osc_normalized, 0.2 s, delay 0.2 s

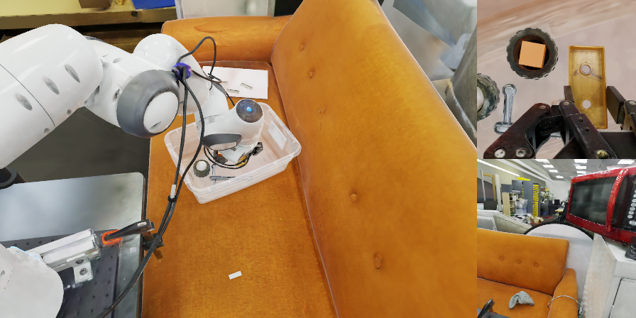R 452 506 68, -3 31 -95, 100 1 -2, 39. Camera 360 -199 984, 7 60 -79, 99 -12 0

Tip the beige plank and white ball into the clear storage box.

[0.001, 0.000, -0.037, 0.000, 0.000, 0.000, 1.00]
